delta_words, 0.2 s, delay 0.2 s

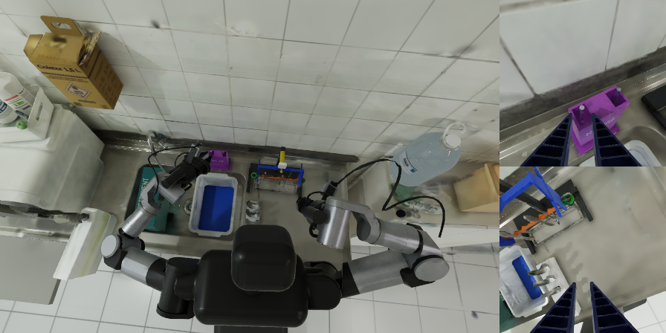R 214 904 188, 0 93 36, 82 20 -53, 19. L -177 1033 469, 45 48 75, 85 0 -52, 25. Camera 1326, 1 93 37, 100 -1 0

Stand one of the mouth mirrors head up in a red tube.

R right 0 tipaway 0 close 1 L right 3 down 4 away 6 tipaway 0 close 1
